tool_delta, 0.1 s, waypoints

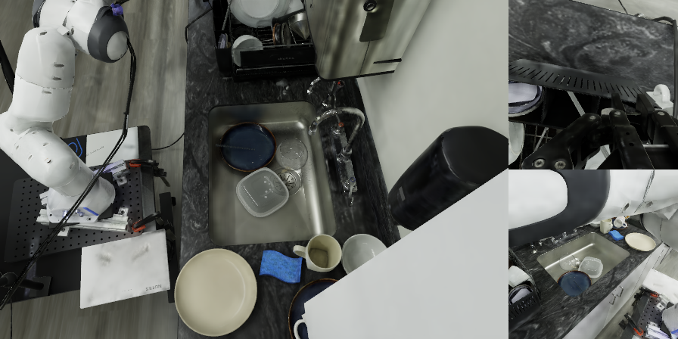R -182 745 1062, -5 100 2, -28 -4 96, 19. Camera 974, -1 89 45, 100 1 0

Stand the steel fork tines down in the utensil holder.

R501496501501497501519
